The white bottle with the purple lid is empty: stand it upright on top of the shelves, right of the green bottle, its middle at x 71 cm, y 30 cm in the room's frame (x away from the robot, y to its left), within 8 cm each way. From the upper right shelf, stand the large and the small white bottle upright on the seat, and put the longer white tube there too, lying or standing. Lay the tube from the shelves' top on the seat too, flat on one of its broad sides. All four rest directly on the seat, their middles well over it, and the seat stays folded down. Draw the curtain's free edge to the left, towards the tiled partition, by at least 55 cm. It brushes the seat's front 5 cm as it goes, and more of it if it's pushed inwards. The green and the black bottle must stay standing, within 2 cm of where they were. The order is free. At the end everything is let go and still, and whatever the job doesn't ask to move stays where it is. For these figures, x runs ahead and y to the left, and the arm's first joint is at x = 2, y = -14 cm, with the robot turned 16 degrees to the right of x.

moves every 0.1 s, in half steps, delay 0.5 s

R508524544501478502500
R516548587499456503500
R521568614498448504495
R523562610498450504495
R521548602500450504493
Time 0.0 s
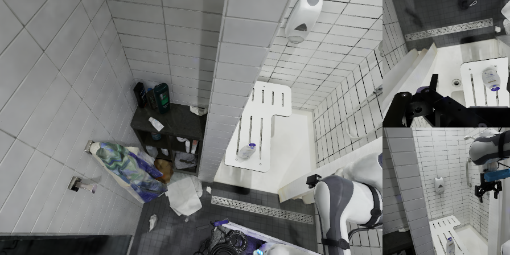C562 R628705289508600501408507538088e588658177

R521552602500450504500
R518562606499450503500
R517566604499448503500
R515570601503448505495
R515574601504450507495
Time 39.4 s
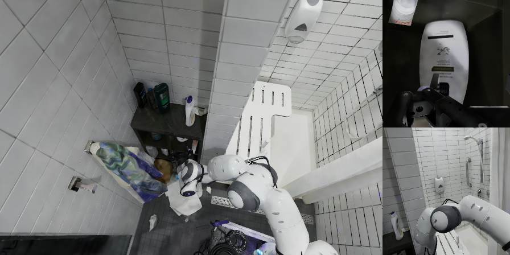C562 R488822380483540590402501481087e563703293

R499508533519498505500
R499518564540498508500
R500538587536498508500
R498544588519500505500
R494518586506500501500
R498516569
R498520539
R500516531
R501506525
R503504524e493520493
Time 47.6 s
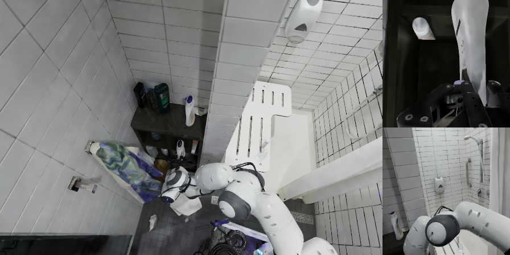C562 R488824370515543589401500516014e554706287

R499494498
R506498501
hold
hold
hold
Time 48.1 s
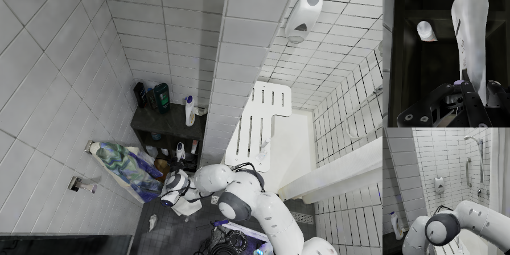C562 R488823368515542589401500517014e553705286

hold
R522494475496510500490
R545488451494518501490
R578480424494526501490
R594480416494530501490
R613490421494530501490
R615494431494526501490
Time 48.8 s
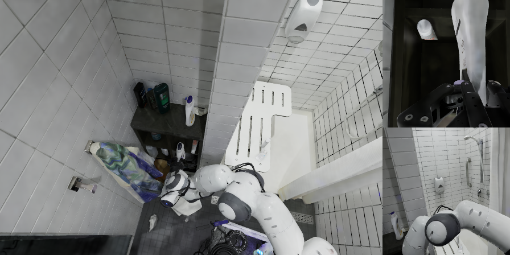C562 R489823367516543589402500518014e553703286

R623504445498520501490
R624510454500516500490
R626518472502508499490
R627524485502504499490
R627524508
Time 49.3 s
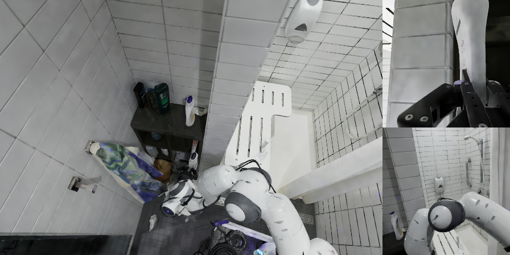C562 R511820349536548580409500541014e557692285

R629526522499502503490
R622526545496502505490e649528566
R615526556495500503490
R596518568496496505490
R588516575494496506490e588498505
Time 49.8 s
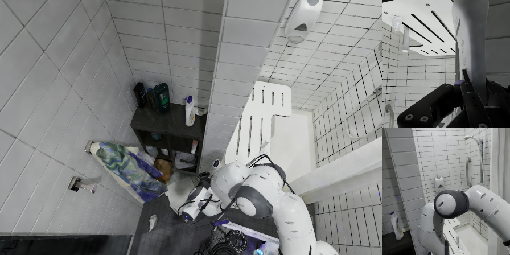C562 R544823340545547576413501550014e569685289

R591518587491496505490e607510507
R598524597491498505490
R584530601495498503490
R567530602498498501490
R560536604e555562513
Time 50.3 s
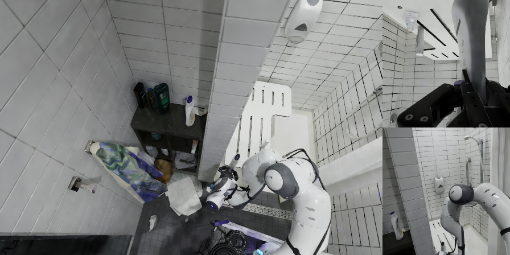C562 R575829353544551574414500551014e598689300

R568544606502500499490e563578511
R570550610506504499490
R555554612510504496490
R534554616512504493490
R536558616513506490490
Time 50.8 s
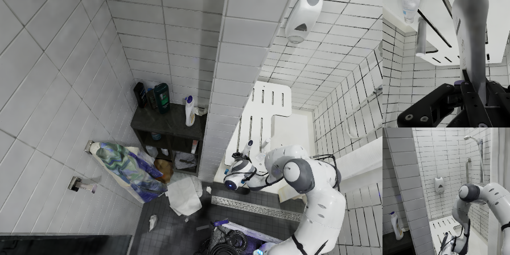C562 R598835377542555572414501550014e617694301

R537558595510506494490
R531554573509502495490
R514544541
R505538523
R498530508e468532498
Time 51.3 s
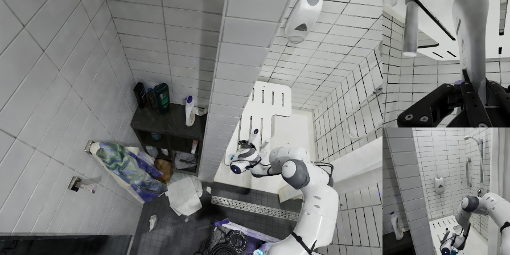C562 R614847405548548574416500554014e623716304

R501520506e469522500
R500510504
R499506503
R506508499500502500536
R503506501500502500536
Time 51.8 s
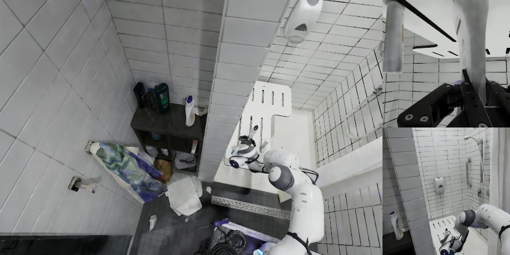C562 R619859417551543575417500556014e618736304

R498502501500500500535
R499506498500500500525
R501508494500500500516
R500508496500500500506
R499506498
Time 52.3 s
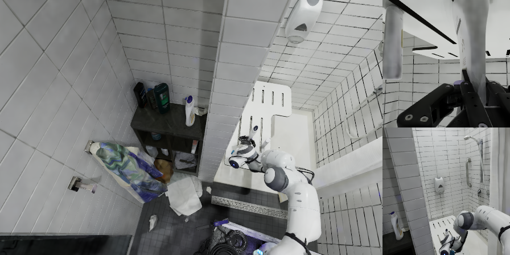C562 R619860418551542575417500556020e614738304

hold
hold
hold
hold
hold
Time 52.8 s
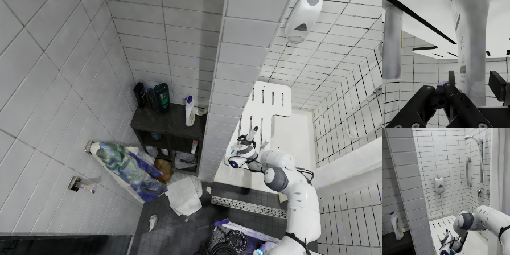C562 R619861418551542575417500556050e614739304

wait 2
R483488476495498503500
R465474451491494505500
R449454414486490508500
R447444394483488511500
R449446379479484511500
R456444379479482511500
